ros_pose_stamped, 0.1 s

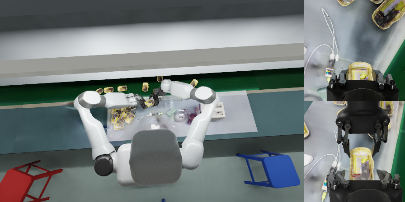R 465 -39 94, -14 42 -90, 95 32 -1, 80. L 453 3 89, 12 -34 -93, 95 32 0, 58. Camera 53 -32 1374, 32 -1 -95, -6 -100 -1
right_pose: {position: {x: 0.4655, y: -0.0391, z: 0.0941}, orientation: {x: -0.569, y: -0.790, z: -0.130, w: 0.185}}
right_gripper: {position: 0.0799}
left_pose: {position: {x: 0.4532, y: 0.0034, z: 0.0895}, orientation: {x: 0.574, y: 0.798, z: -0.105, w: 0.149}}
left_gripper: {position: 0.0581}

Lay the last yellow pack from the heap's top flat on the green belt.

right_pose: {position: {x: 0.4665, y: -0.0383, z: 0.0941}, orientation: {x: -0.570, y: -0.790, z: -0.130, w: 0.185}}
right_gripper: {position: 0.0402}
left_pose: {position: {x: 0.4536, y: 0.0022, z: 0.0903}, orientation: {x: 0.574, y: 0.798, z: -0.105, w: 0.150}}
left_gripper: {position: 0.0404}
